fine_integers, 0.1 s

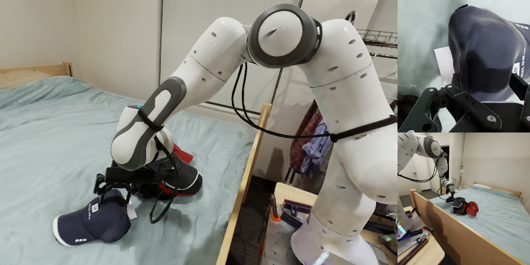R 633 147 55, 15 22 -97, 64 72 26, 79. Camera 200 516 589, 35 -84 -43, -90 -43 10
63253,14715,5489,10789,28549,3951,7851

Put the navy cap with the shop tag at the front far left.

62785,15079,8069,10800,28581,3933,3909
